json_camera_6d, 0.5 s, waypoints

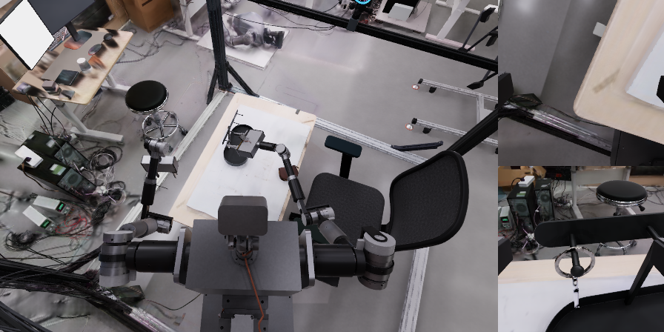R -89 -142 1448, -84 -20 51, 45 -79 42, 75. L -427 50 1382, -1 50 87, 100 2 0, 82. Camera 1408, -1 -48 -88
{"right": {"position": [-0.089, -0.142, 1.448], "rotation": [-0.313, -0.582, -0.750, 0.447, -0.787, 0.424], "gripper": 0.075}, "left": {"position": [-0.427, 0.050, 1.382], "rotation": [0.018, -0.869, 0.495, 1.000, 0.023, 0.003], "gripper": 0.082}}

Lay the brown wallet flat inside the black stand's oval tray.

{"right": {"position": [-0.068, -0.149, 1.421], "rotation": [-0.312, -0.585, -0.749, 0.455, -0.784, 0.422], "gripper": 0.082}, "left": {"position": [-0.429, 0.048, 1.381], "rotation": [0.018, -0.869, 0.495, 1.000, 0.022, 0.003], "gripper": 0.082}}
